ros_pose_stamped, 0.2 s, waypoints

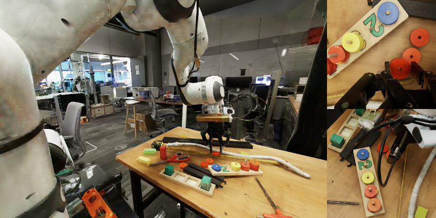R 639 10 58, -16 -19 -97, -31 94 -13, 35. Camera 62 -303 398, 63 75 -21, 76 -65 -3
pose: {position: {x: 0.6386, y: 0.0097, z: 0.0582}, orientation: {x: 0.151, y: -0.981, z: 0.081, w: 0.094}}
gripper: {position: 0.0353}

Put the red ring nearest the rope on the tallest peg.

pose: {position: {x: 0.6448, y: -0.0199, z: 0.0771}, orientation: {x: 0.038, y: -0.994, z: 0.065, w: 0.083}}
gripper: {position: 0.0000}
